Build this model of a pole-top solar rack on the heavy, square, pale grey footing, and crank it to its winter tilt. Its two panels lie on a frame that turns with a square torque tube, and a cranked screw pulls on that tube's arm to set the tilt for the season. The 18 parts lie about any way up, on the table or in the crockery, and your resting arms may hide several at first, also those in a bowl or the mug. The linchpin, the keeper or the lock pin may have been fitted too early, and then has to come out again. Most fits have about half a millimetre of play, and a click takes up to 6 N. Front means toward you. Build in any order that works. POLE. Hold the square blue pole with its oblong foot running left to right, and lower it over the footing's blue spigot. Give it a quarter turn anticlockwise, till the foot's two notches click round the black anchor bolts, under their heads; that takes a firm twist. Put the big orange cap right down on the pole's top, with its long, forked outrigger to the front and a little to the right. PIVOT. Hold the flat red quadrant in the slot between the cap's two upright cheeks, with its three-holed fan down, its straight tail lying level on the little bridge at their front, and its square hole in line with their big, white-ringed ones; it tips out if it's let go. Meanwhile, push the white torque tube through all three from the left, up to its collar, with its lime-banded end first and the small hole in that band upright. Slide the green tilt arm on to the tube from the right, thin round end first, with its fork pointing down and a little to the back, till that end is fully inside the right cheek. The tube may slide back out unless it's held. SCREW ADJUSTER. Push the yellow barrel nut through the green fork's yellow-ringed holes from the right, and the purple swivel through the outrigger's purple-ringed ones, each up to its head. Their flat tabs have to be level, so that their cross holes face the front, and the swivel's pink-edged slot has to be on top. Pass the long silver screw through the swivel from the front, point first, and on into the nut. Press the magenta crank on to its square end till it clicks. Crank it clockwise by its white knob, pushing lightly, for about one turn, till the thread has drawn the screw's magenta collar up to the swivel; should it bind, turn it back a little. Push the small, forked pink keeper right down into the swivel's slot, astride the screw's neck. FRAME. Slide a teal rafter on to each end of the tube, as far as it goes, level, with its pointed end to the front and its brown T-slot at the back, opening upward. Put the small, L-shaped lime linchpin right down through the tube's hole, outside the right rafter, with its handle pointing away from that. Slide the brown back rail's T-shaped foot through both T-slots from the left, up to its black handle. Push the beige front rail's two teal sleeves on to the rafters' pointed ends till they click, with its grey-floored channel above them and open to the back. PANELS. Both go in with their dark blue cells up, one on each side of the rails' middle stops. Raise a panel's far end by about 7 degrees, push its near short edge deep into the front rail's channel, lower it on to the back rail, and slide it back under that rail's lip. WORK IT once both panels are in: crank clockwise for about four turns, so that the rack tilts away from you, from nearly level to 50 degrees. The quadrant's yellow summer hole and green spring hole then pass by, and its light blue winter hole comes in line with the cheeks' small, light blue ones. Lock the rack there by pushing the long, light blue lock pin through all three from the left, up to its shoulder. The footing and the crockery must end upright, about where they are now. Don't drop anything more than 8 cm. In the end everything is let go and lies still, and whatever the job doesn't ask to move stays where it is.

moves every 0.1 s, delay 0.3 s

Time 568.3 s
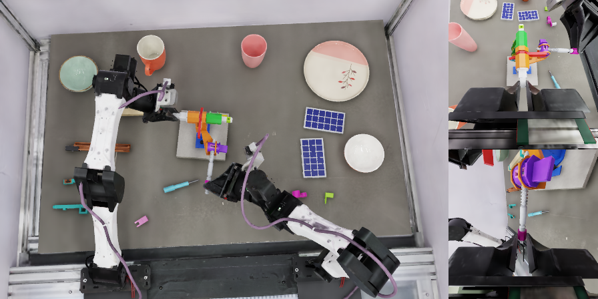C575 R487829312424545546552585502019 L465817357584553493493498400013

R497499490498497502490
R497500491499496501490
R498500493499497500490
R498500494499497500490
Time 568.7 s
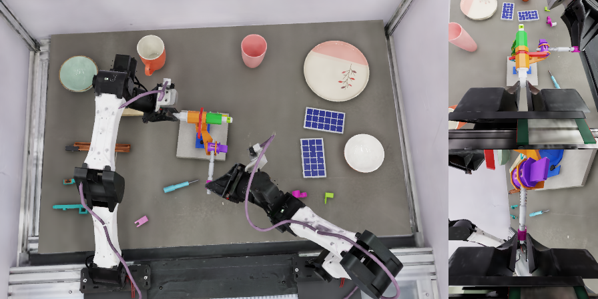C575 R488828312424544548549587499019 L465817357584553493493498400013

R498500494499497500490
R498500494499497500490
R498501494499497500490
R498500494
R498500495
R498500495
R498500495
R498501495
R498501495
R498501495
R498501496
R498501496
R499501496
R499501496
R499500496
R499501496
R499501497
R499501497
R499501497
R499501497
R499501497
R498500497501498501490
R498499498501498502490
R498499498501498502490
R498500498502498503490
R498500498502498503490
R498500499502497504490
R498501500502498503490
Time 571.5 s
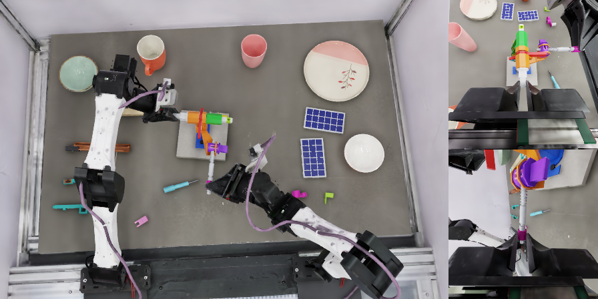C575 R488828312424543548549587498019 L465817357584553493493497400013

R498502501501498503490
R498503501501498502490
R498502501501498502490
R498502501
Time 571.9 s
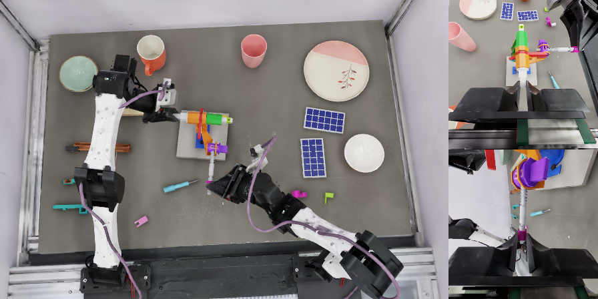C575 R488828312423542548547588499019 L465817356584553493493497400013

R498502501
R498503501
R498503501
R498503501
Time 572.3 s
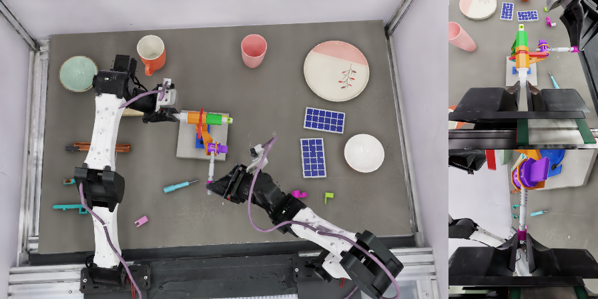C575 R488828312422541548547588499019 L465817356584553493493497400013

R498503501
R498503501
R498503501
R498503501
R498503501
R498503501
R498502504
R498502507
R498502510
R497503513
R498503513
R498503513
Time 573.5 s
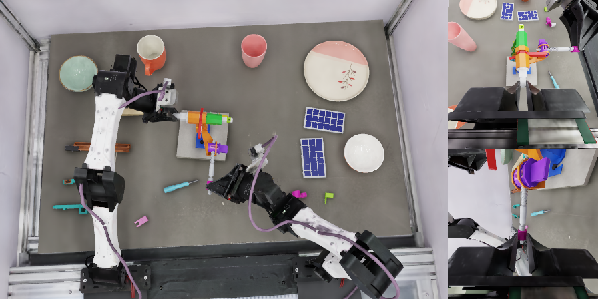C575 R488828312421541546546589499019 L465817356584553493493497400013

R498503513
R498502513502502499490
R499502513502503499490
R499502513502503499490
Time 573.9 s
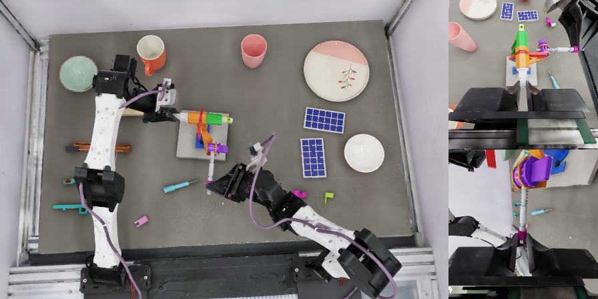C575 R488828312420540544544590500019 L465817356584553493493497400013

R499502513502503499490
R500501513502504499490
R502499512503504499490
R503498511503505500490
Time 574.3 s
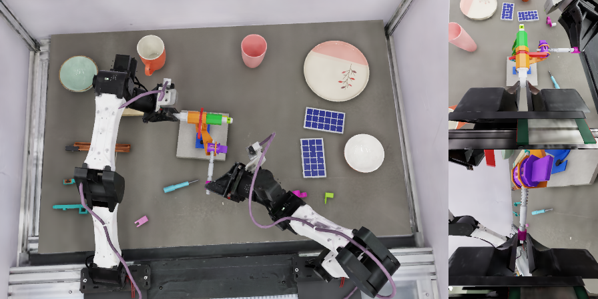C575 R487828312419540543544590500019 L465817357585553493493498400013

R503497510502505500490 L500501498
R502497509502505500490 L500501498
R502497509502505500490 L500501498
R501497508502504500490 L499501498
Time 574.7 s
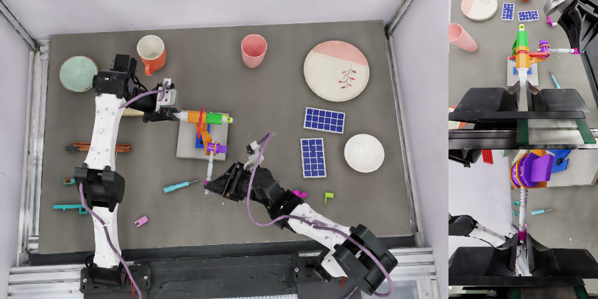C575 R486829312419541542545589501019 L465817357585553493493499400013

R502497507502504500490 L499501498
R501498506501503500490 L500501497
R501498506501503500490 L500501497
R501498506501503500490 L500500497
R501498506501503500490 L499500498
R501498506501503500490 L499500498
R501498505501503500490 L499500498
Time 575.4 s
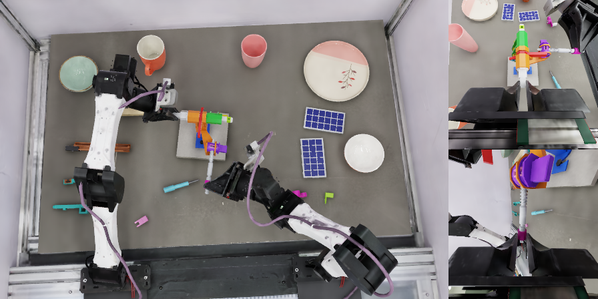C575 R486829312419540542545589501019 L465817357585553493493499400013

R501498505
R501498505
R502498505
R502498505
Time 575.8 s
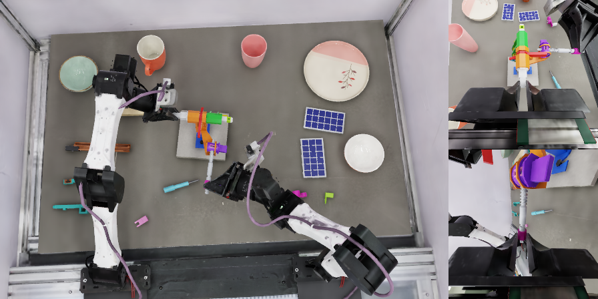C575 R486829312419540542545589501019 L465817357585553493493499400013

R501498505
R501498505
R501498504
R501498504
R501498504
R501500503500502499490
R502502501500502497490
R502502500500502496490
R502502500500501495490
R503501499500501495490
R503501498500501495490
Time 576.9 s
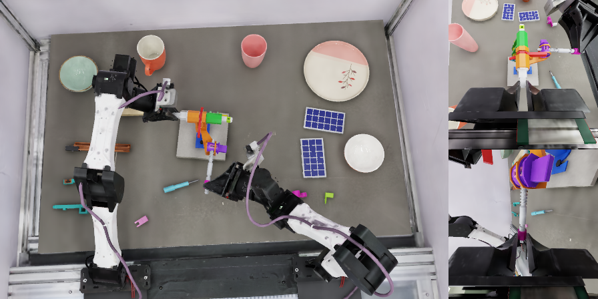C575 R486829312420541543546589501019 L465817357585553494493499400013

R504502498501501495490
R504502497501500495490
R505502497501500494490
R505501496501500494490
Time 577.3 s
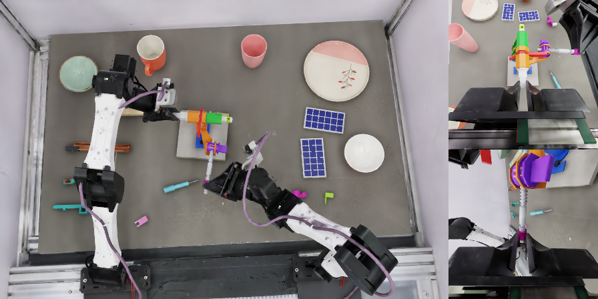C575 R485829312422544543549587500019 L465817357585553494493499400013

R505501496501500494490
R505501495501499494490
R505501494500499494490
R505501494500499494490
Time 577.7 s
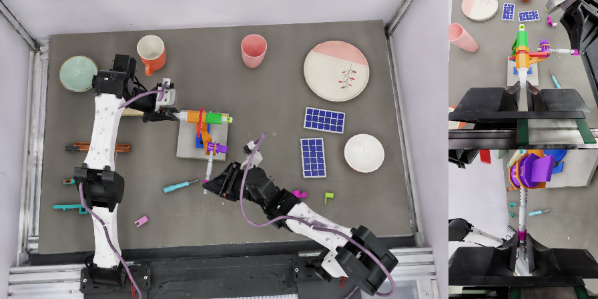C575 R486829312423547544552585500019 L465817357585553493493499400013

R505501493500499494490
R505501493500499494490
R504500492501498495490
R503498492501498496490
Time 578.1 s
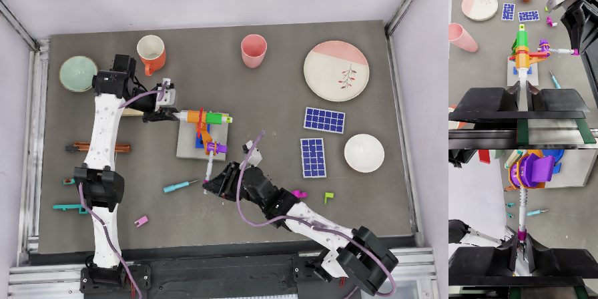C575 R486829312426550544556583500019 L465817357585553493493498400013

R503498492501498497490
R503497492501497498490
R503498492501497499490
R503498492501497499490
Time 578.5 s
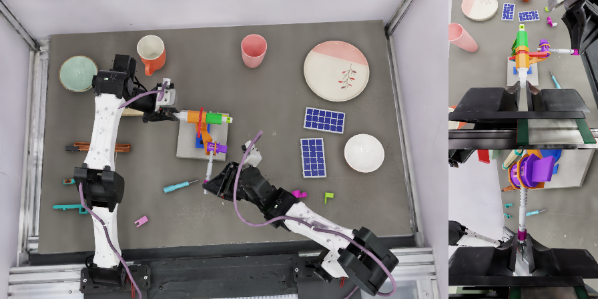C575 R486829312428553545559581499019 L465817357585553493493498400013

R502497492500497499490
R502497492500497499490
R502498492500497500490
R500498493500497500490
